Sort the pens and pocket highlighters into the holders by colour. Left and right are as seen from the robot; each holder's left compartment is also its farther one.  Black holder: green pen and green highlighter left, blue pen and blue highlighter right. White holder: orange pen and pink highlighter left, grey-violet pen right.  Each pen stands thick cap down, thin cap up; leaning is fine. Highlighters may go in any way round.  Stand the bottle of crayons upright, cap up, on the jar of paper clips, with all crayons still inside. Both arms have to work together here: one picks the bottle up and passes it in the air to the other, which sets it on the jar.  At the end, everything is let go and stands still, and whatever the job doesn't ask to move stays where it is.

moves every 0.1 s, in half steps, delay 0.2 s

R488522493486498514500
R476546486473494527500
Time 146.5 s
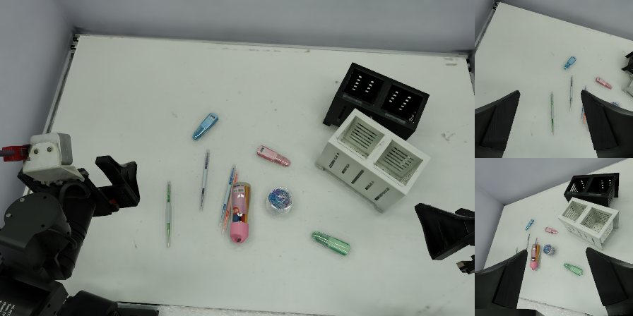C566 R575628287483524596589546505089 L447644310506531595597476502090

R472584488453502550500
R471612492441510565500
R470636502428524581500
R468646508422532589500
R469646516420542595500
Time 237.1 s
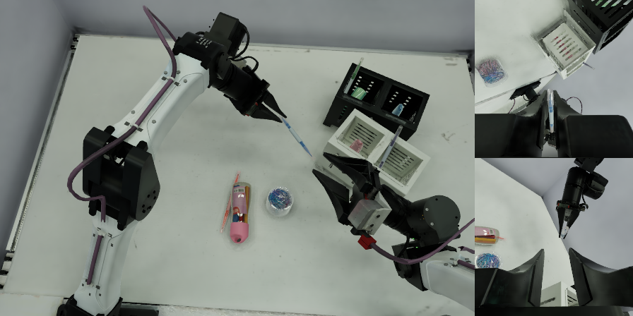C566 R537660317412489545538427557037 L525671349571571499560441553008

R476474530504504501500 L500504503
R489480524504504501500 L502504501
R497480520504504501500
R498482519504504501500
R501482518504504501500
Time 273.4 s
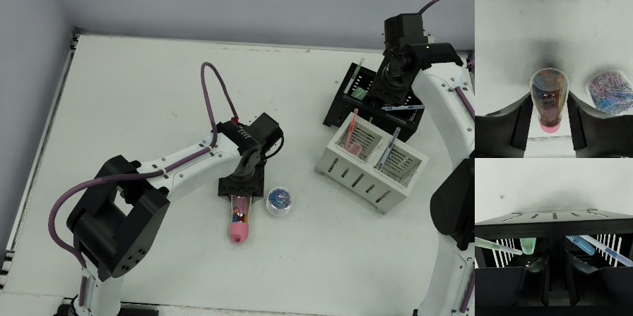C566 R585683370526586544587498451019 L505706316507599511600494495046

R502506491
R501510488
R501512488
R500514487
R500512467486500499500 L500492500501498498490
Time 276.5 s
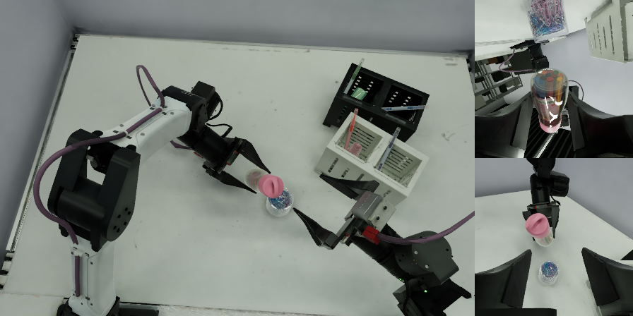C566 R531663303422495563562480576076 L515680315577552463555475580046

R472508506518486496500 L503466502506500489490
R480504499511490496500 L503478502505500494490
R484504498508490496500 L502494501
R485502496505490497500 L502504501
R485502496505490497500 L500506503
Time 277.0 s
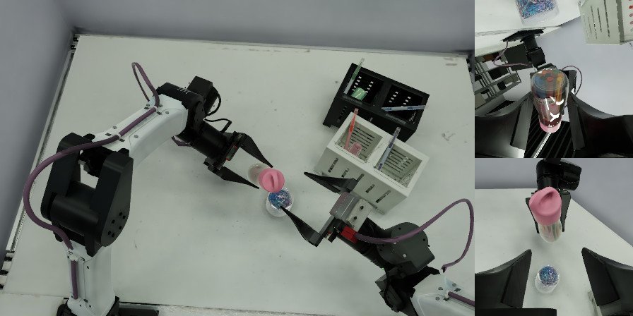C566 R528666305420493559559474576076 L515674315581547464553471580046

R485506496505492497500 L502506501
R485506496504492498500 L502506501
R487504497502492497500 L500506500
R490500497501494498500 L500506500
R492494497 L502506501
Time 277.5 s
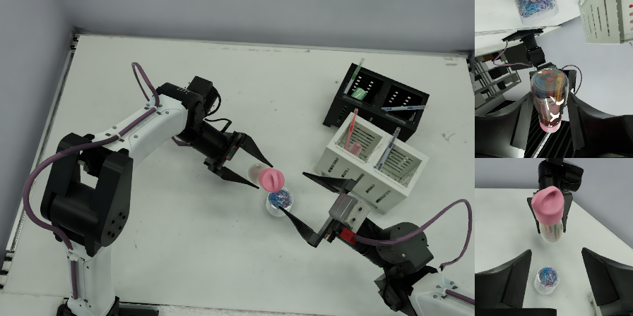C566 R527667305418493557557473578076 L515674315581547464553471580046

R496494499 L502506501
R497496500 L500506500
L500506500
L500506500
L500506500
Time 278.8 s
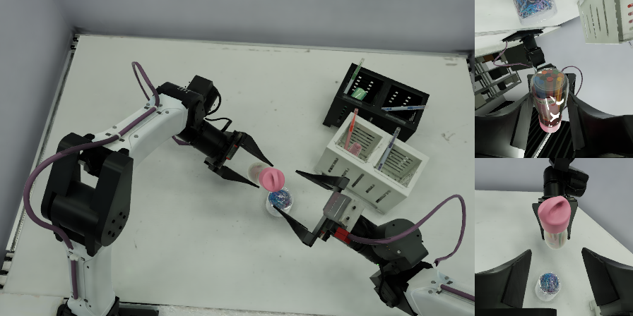C566 R523664307417491555555471578076 L515674316580547464553470580046

R456506539497504495500
R461506533497504495500
R473508525498502496500
R484510518
R494512511
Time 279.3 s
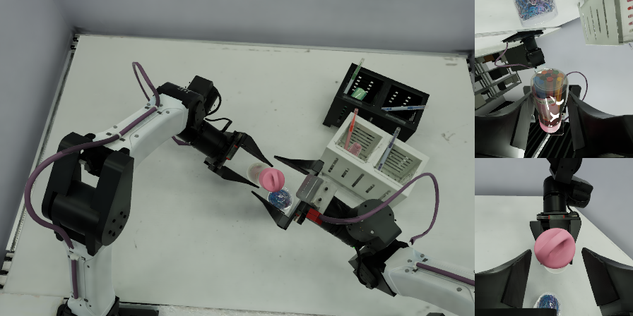C566 R513662313416492554554471579076 L515674316580548464553471580046

R499514507
R501516506
R502514507
R502514507
R502514507
R502514507497502498460
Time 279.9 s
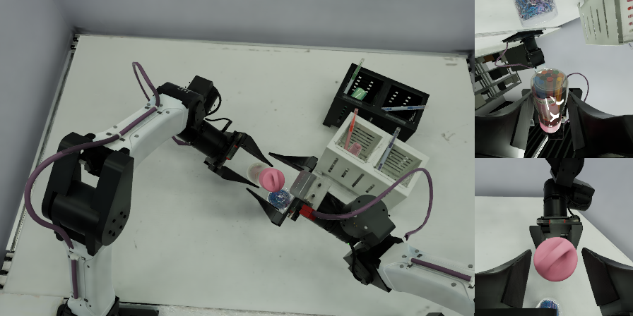C566 R512662313416492554554470579076 L515674316580548464553471580046

R502510504498502499460
R502504501500500500460
R503500502500502500460
R503500502499502502460
R503500502499502502460
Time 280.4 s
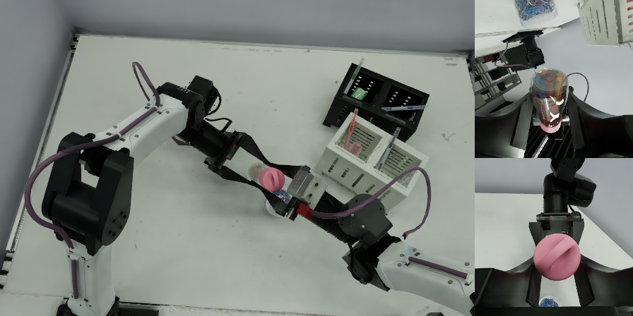C566 R512664314417494555554470579040 L515674316580548464553471580046

hold
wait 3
L501500498500500500527
L501500498500500500527
L500500497500500500526
R500496497
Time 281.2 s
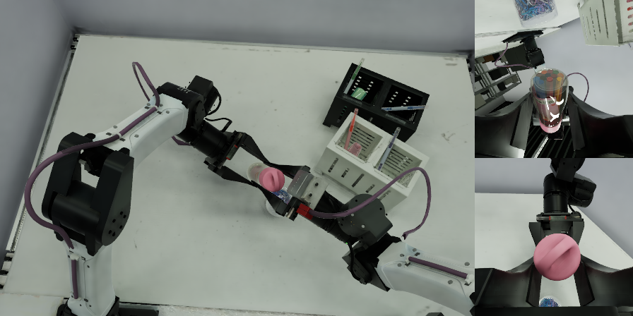C566 R512664314417494556555470578040 L515674316580548464553471580069

R497494495
R497494495
R497494495
R498494496 L486492492493502505500
R498494496 L471486485487502507500
R508524496488502493490 L454472494487502507500
R518552496473510486490 L442460513491500505500
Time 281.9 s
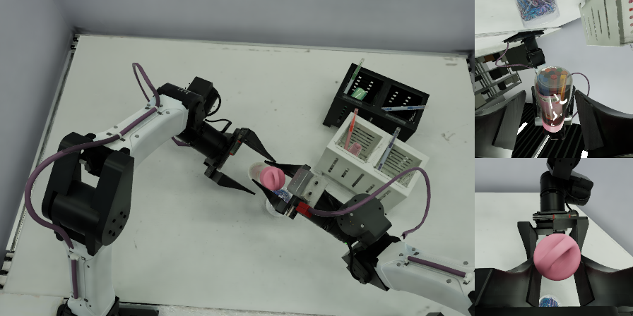C566 R512664314418495557556471578040 L514675315579548463554473580072

R530556488461516482490 L442452528499500502500
R540548481458520482490 L446458533503500500500
R545532475457524484490 L460476525502502501500
R545526472457524487490 L472490519502502501500
R542532479454524487490 L486498512
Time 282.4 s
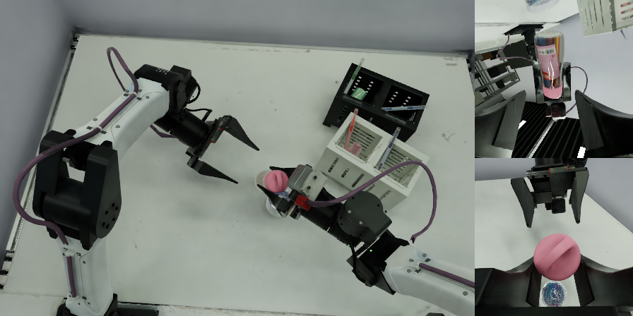C566 R517668313422509562560480578040 L505667320581547465552471581072

R539534490454524487490 L492502507503502502500
R529528505459522488490 L495502506
R523516516465522490490 L495504506
R517508524472520493490 L495504506
R515504527478518495490 L495504506
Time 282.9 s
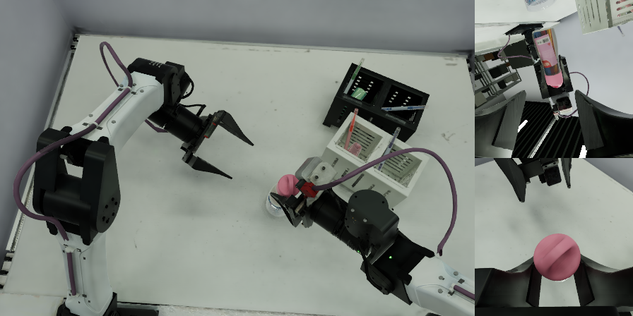C566 R522671310431529566568494574040 L504666321581547465552470580072

R509500527486512499490 L495502506
R504498524492508501490 L495502506
R502496517497506500490 L496502505
R499492512 L497504500
R497490510
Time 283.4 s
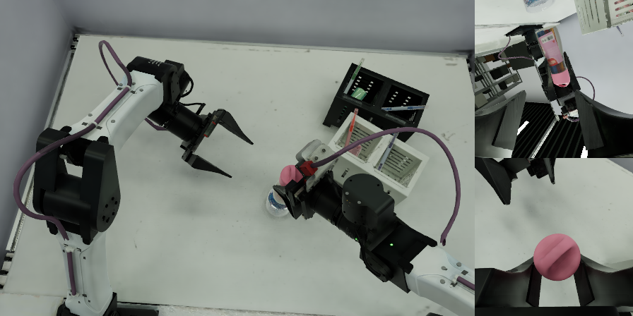C566 R524671313436535568573500569040 L503666322581548465552469579072

R497490510
R497490510
R498492509
R499496504
hold
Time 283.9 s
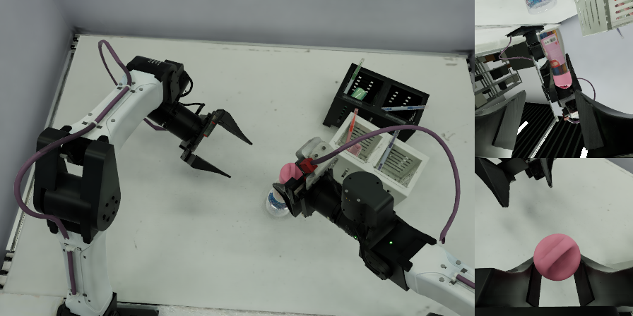C566 R523670314436534569573500568040 L503667321580548465553470579072

hold
hold
hold
hold
hold
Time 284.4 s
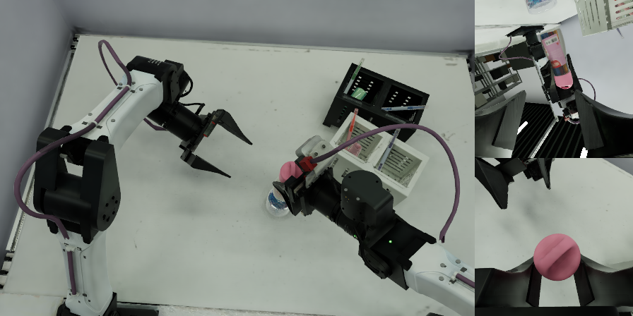C566 R523670315436534569574500568040 L503667321580548465553470579072

R496492505505500504490
R493484509508500506490
R493494509509500507490
R493502509509500507490
R495518506508500506490
R500534500505500504490
R505552494500500500490
R510562487497500498490
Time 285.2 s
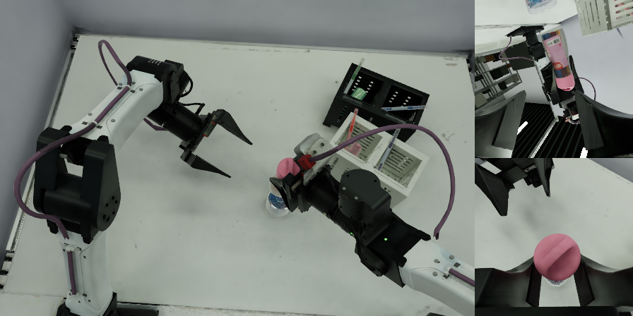C566 R521670317436530570574500568040 L503667321580548465553470579072

R511556486495500496490
R512550484494500495490
R510534487
R509526489
R509524489
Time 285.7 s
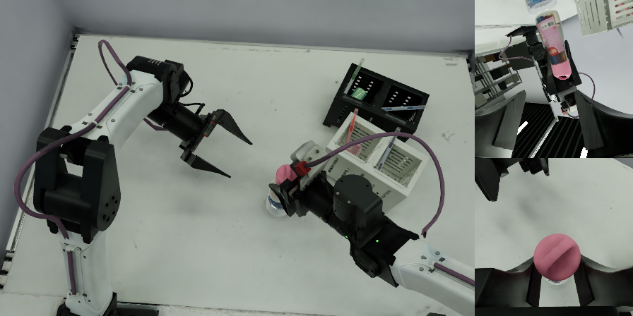C566 R522678316436534569574500568040 L503667321580548465553470579072

R509522489
R509522489
R507520491
R505510494
hold
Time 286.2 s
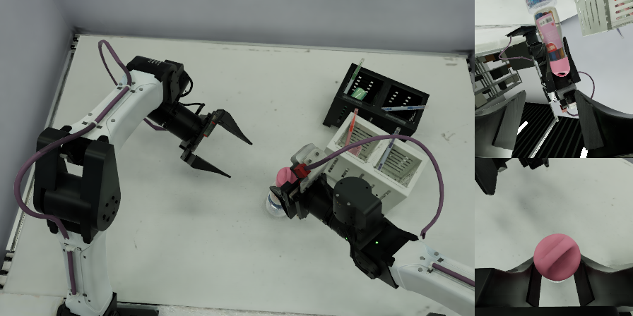C566 R523680315437535569574500568040 L503667321580548465553470579072

hold
hold
R501500498500500500540
R501500498500500500540
R501500498500500500540
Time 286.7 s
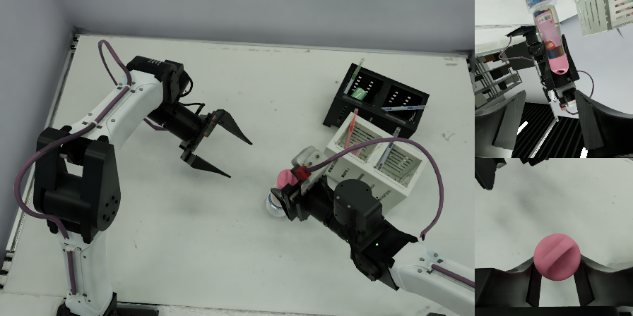C566 R523680315436535569574500568041 L503667321580548465553470579072

R501504498498500499507
R502506497
R502506497
R502506497
R501506496
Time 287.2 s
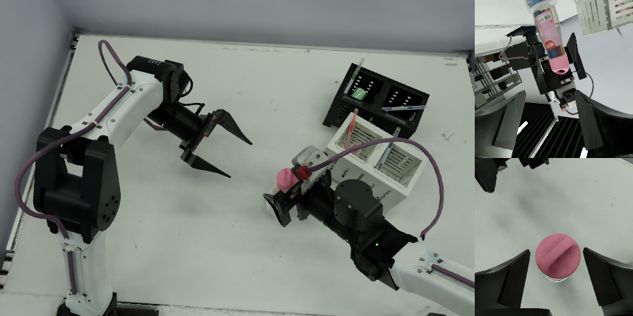C566 R523680315436534569574500568081 L503667321580548465553470579072

R510516485494498495500
R519526476486498492500
R534524460485498490500
R542514447486496492500
R551496438491498495500
R552484437494496498500
R545478446498498499500
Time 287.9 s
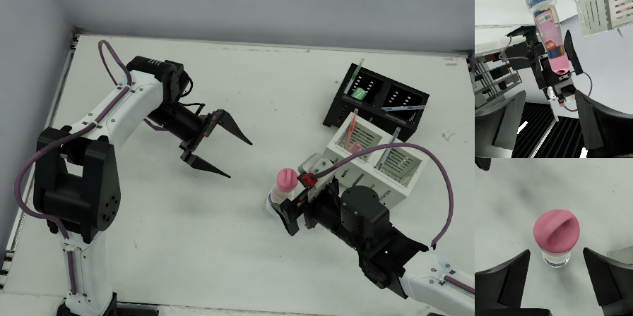C566 R529681308438539568574500567081 L503667321580548465553470580072

R538482456498498499500
R524490470500498500500
R515494484500498500500
R509502492
R502506494
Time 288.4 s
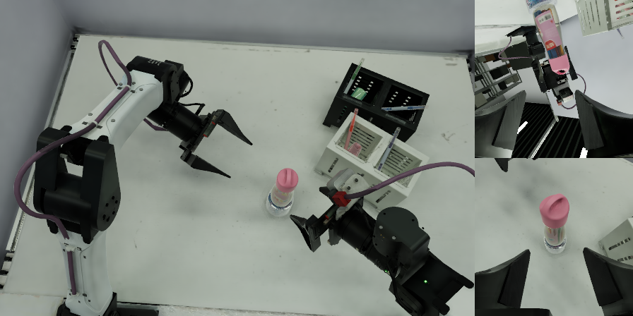C566 R536673302437533570575500567081 L503667321580548465553470580072

R499510494
R499508494
R498508496
R498508496
R498506496
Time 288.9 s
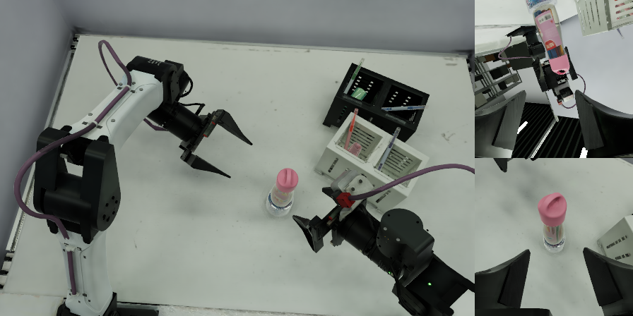C566 R536673302437533570575500566081 L503667321580548465553470580072

R500506497
R500504500
hold
hold
hold
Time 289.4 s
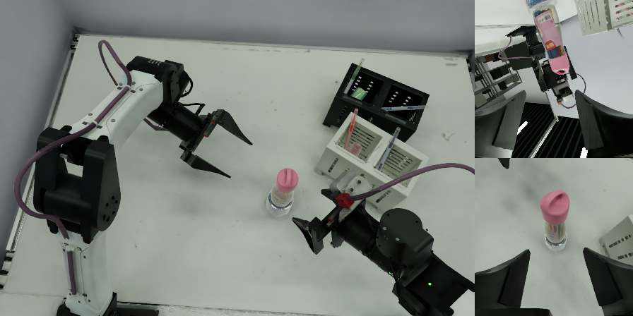C566 R536674301436534569574501567081 L503667321580548465553470580072

hold
hold
hold
hold
hold
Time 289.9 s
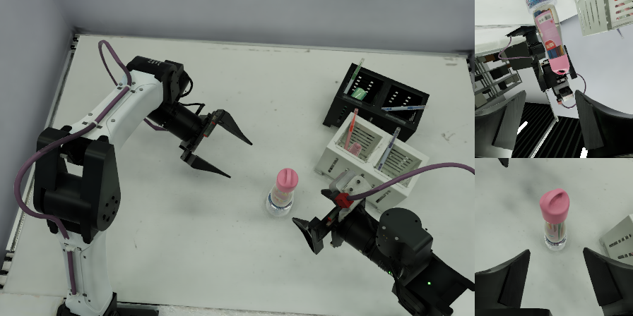C566 R536674301436535569574501568081 L503667321580548465553470580072

hold
hold
hold
hold
hold
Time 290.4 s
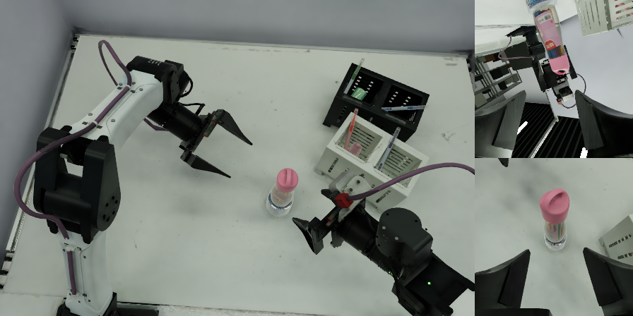C566 R536674301436535569574501568081 L503667321580548465553470580072

hold
hold
hold
hold
hold
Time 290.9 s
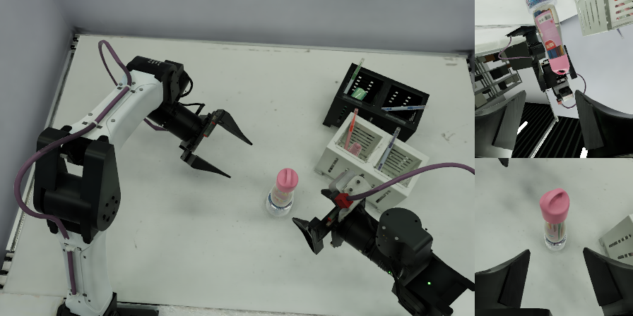C566 R536674301437535569574501568081 L503667321580548465553470580072

done
